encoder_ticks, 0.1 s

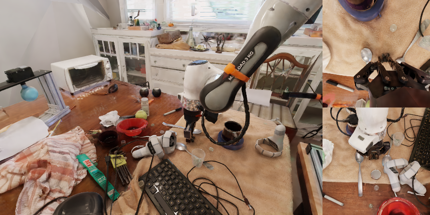R joints -7 28 7 -125 -8 153 -2, 557 7 20, 0 0 -100, -13 99 0, 30. Camera 381 537 512, 45 -73 -52, -85 -52 -1
1971,2364,2122,627,1954,3785,2029,30

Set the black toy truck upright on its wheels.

1974,2357,2120,613,1955,3792,2048,0
